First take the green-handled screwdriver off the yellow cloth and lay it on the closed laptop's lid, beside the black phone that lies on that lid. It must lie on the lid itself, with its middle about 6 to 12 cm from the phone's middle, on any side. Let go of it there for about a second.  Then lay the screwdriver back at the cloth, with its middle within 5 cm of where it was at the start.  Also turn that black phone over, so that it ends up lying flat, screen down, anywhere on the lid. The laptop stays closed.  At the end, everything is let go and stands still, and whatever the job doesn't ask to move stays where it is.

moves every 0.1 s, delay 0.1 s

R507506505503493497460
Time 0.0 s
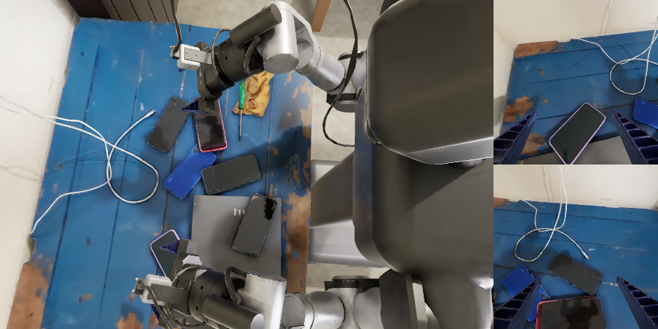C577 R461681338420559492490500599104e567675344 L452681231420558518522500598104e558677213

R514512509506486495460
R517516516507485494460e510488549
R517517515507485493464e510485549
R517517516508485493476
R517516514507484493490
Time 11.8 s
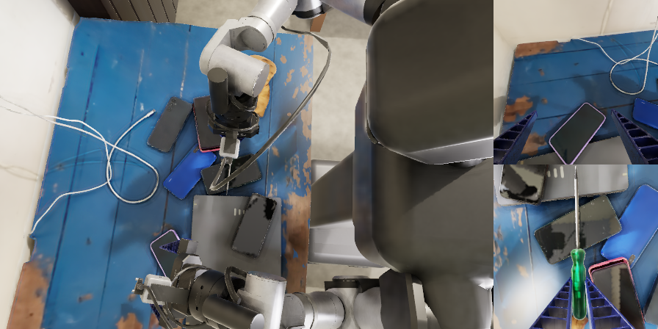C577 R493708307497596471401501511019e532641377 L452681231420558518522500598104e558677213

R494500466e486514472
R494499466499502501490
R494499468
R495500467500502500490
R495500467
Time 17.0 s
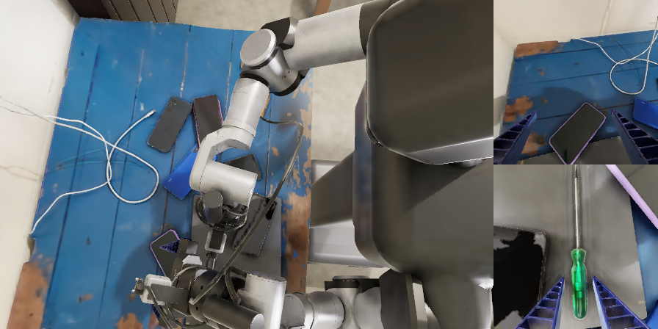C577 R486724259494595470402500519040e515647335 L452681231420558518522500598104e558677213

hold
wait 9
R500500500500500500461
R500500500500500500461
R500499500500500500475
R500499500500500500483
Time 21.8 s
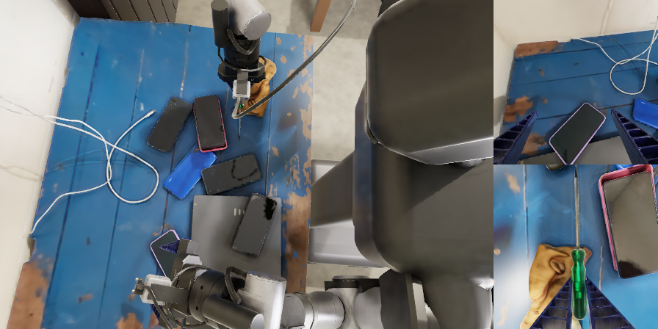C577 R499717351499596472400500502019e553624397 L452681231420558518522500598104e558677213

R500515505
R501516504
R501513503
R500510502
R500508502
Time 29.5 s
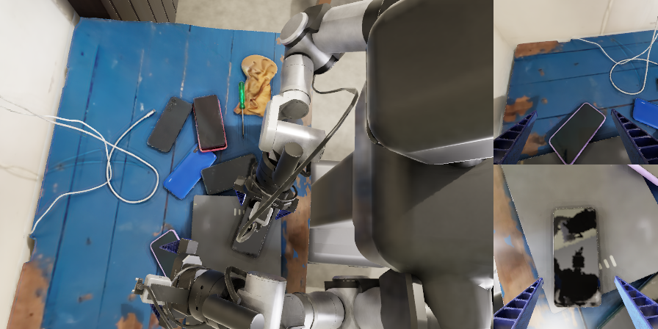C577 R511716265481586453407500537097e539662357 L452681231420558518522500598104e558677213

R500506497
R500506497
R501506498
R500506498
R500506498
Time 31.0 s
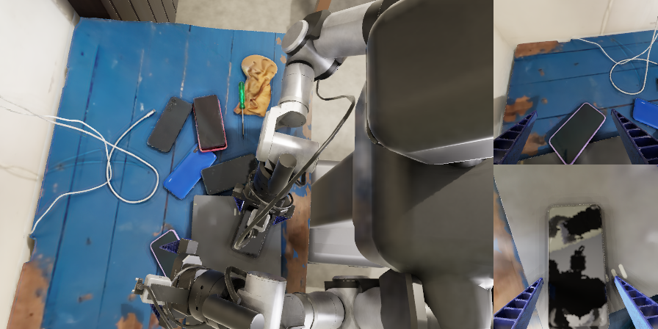C577 R510724263481586453407500537097e540664354 L452681231420558518522500598104e558677213

R501506498
R502508500
R500500500500500500500
R500500500
hold
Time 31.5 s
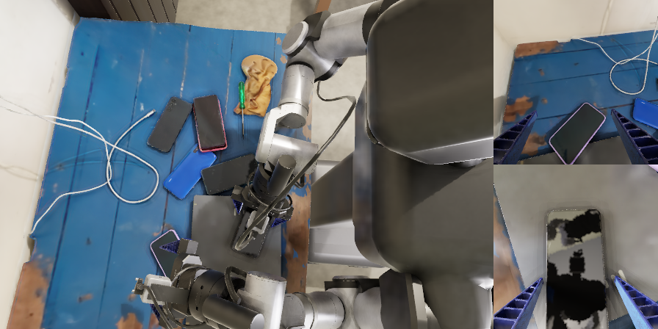C577 R509724261481586452407499537097e540665354 L452681231420558518522500598104e558677213

hold
hold
hold
R501501501500500500460
R500501501500500500460
R501501500500500500460
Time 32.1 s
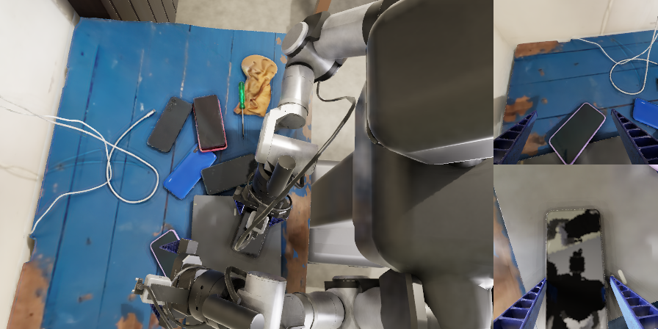C577 R509724261480586452407499537076e540665354 L452681231420558518522500598104e558677213

R501501500500500500460
R501501500500500500460
R501500500500500500460
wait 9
R500486500
R500472500
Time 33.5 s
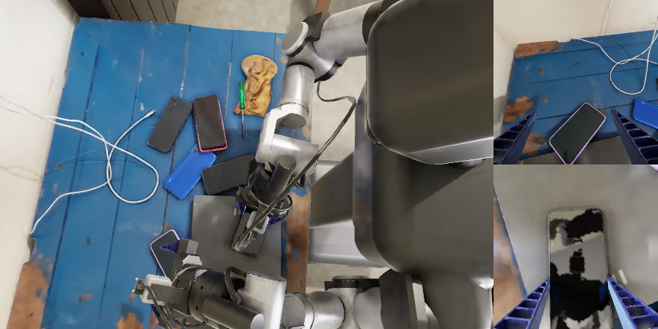C577 R510724262482587454407500537076e540664355 L452681231420558518522500598104e558676212

R491462502494502499490 Le500496480
R487462508489504498490 Le500495474
R487472509491504499490
R488479510489505497490
R485481513485507495490 Le499494477
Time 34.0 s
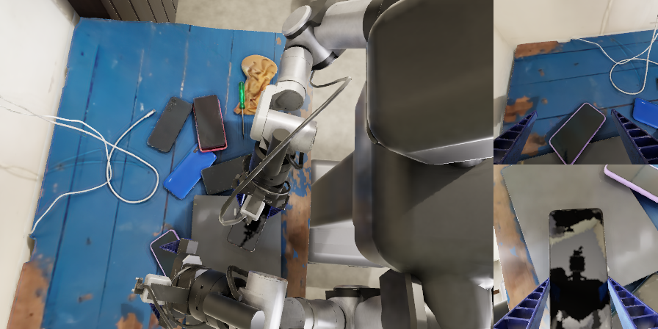C577 R507709266484580442409511541076e542660363 L452681231420558518522500598104e558675207

R480482518484508495490 Le499492472
R482482517484508495490
R481483518485509494490e524494523
R482483518484509494490e523495519
R481482517484509495490 Le499494483
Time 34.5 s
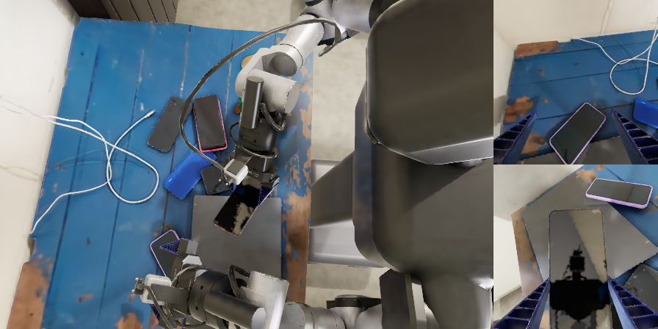C577 R501701274483562424418534546076e552657376 L452681231420558518522500598104e557674202

R482483518485509495490 Le499494483
R483482516485509494490
R483483516485509494490
R484482516484509495490 L504501514507502499500
R484482516485509494490 L507502529513504498500
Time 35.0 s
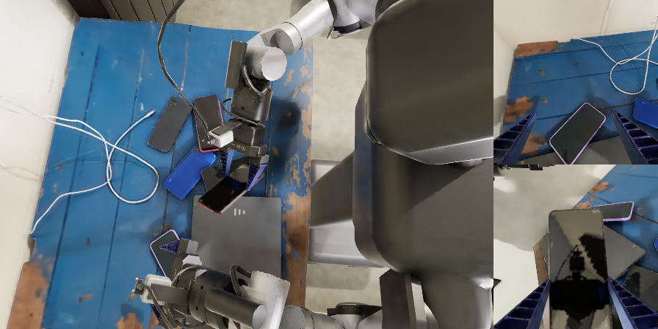C577 R495692282478541411430556544076e562655381 L453681234421558521523496597104e558673199

R485482514486509494490 L509501533515504498500
R486482513486508495490 L510501534516504498500e509500498
R490489509490506497490 L507501522511502498500e506497492
R490488509490506497490 L507502521510503498500
R490482510487507495490 L509500530515505498500
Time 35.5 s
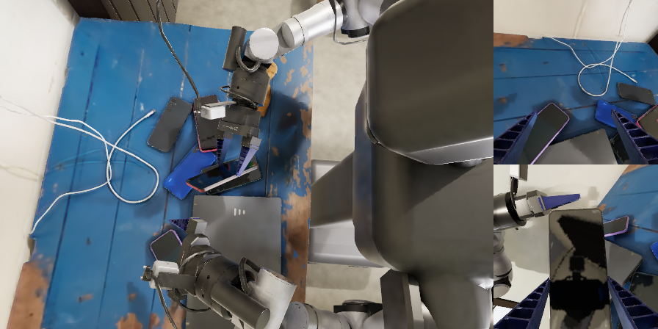C577 R491685287470522407441572536076e569658379 L457681249425552540529472591104e561674200

R491488509491506497490 L508502521511503498500
R491488508491506497490 L508501519511503498500
R490483509486507495490 L511498529515504497500e508497492
R489482511485508494490 L513499531517504497500e509497490
R490483511485509494490 L514499530517506497500
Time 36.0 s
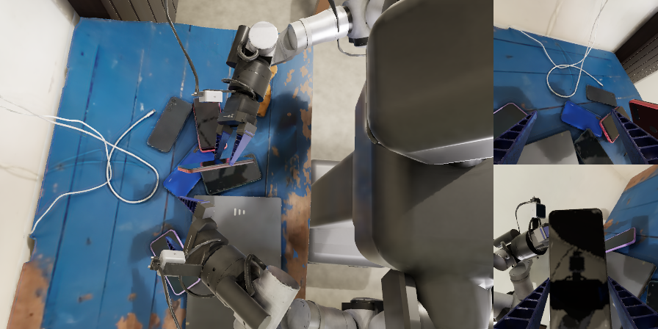C577 R487678291461504408452584524076e575662375 L462679264430541559535447577104e566674201

R490482510485509494490e515512483 L514499527517506496500
R491483510485508494490 L513497526517505497500
R492482510484508494490 L514497524518505497500
R492484509484508493490 L514497522518505496500e507496490
R494491506491505496490 L514497519517505496500e504495488
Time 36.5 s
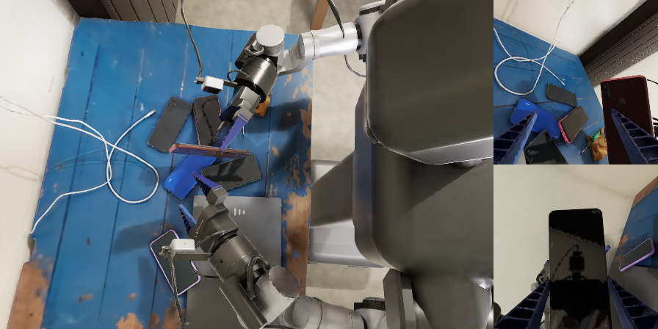C577 R484669295448484416465594504076e581666368 L469675278439521576538423551104e571674201

R496497504498502500490 L515497518516505496500
R497498502 L515497515517505496500
R498497501 L514496512517505496500
R498497501 L508501506510503496500
R498497501 L507500504508503497500e501499498
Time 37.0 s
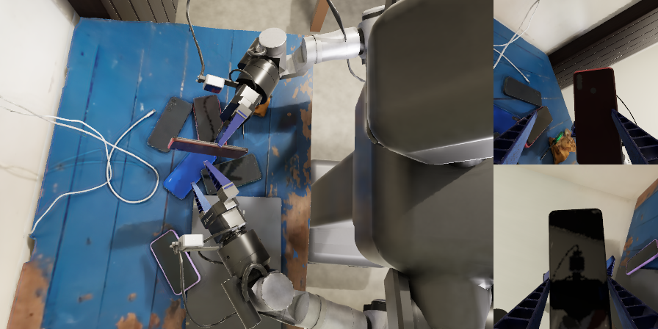C577 R484669296447483417466594502076e583667366 L476672285446501584538411525104e573673201

R498498501 L510497505510504497500e502500500
R499498501 L509500504509503497500
L506501503506502498500
L505501501505502498500
L506499501506503498500e499499495
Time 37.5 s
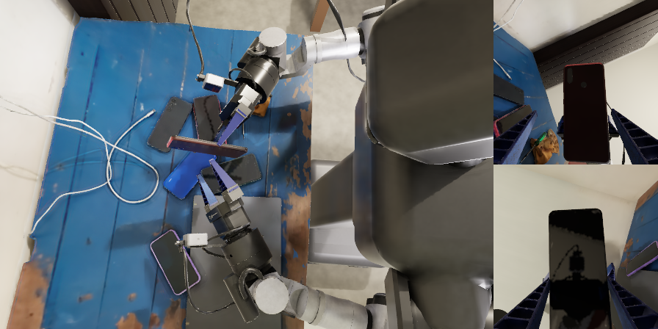C577 R484668296447483417466594502076e583667366 L479669287450489586537408509104e575674203

L506500500506503497500e498498493
L505501501505502497500
L506499502506502498500
L506500501505502498500
L503503499502502498500e497498493
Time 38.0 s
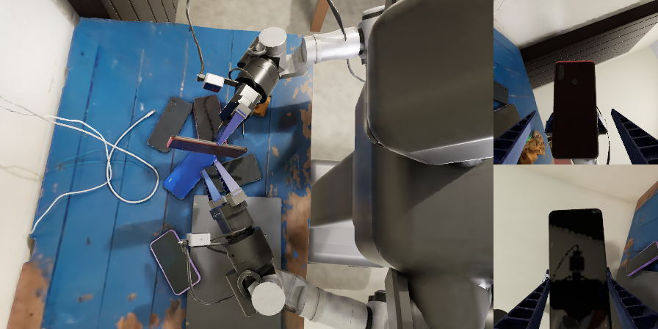C577 R484668296447483417465594502076e582667366 L482667287452480586535406498104e575674204

L501503500e496498490
L501504501
L501502500
L501502500
L501502500
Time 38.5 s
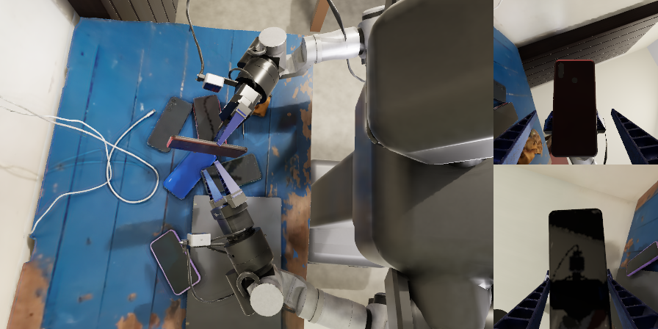C577 R484668296447482417465594502076e582667366 L482668287453480586534406497104e574674203

hold
hold
hold
hold
L495498509500499501489
L492496516500499502489
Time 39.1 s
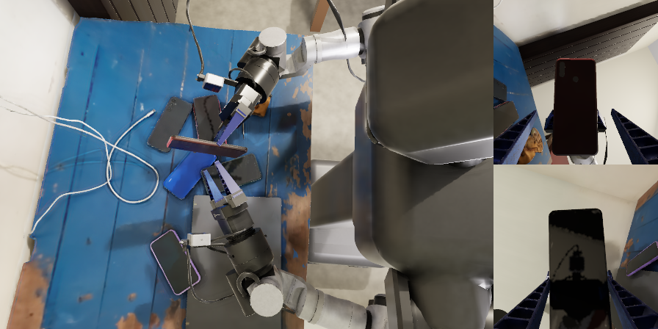C577 R484668296447483417465594502076e582667366 L481668288453481586534406498099e573674203

L493494517500500502494
L493496513e488501498
L494497511e488500496
L497498509
L497498507
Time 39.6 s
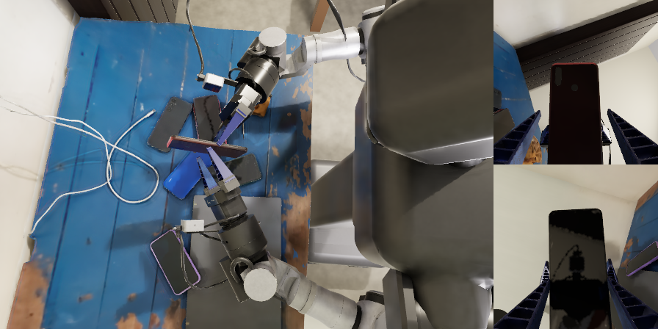C577 R484668296447483417465594502076e582667366 L478666295453480586536407498093e568675204

L497499506
L497499506500500501500
L497498506e492499496
L497498506e491499494
L499500505
